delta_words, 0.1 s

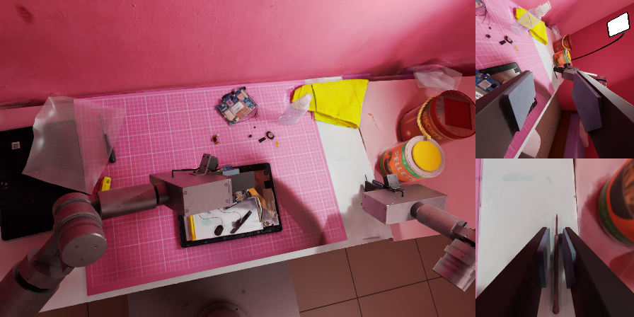R 478 725 127, -8 88 46, 99 0 17, 12. L 103 569 109, 90 34 26, 41 -87 -29, 41. Camera 743, 16 95 25, 99 -17 0

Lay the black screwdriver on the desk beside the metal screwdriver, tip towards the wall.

R up 10 away 1 tipaway 0 close 1 L right 0 tipaway 0 open 1
